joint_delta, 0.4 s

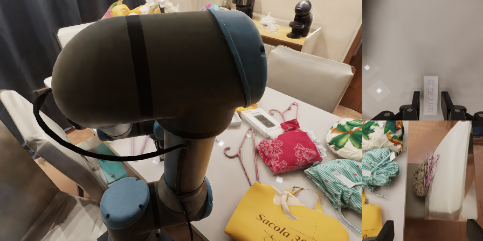R joints -73 -54 -111 -79 84 16, 369 -352 419, 47 2 -88, 1 -100 -2, 88. L joints -32 -80 -149 -41 92 80, 259 477 21, 0 0 -100, -37 -93 0, 29. Camera -119 -4 707, 55 54 -64, 70 -71 1

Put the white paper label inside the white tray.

L502497497506500502499
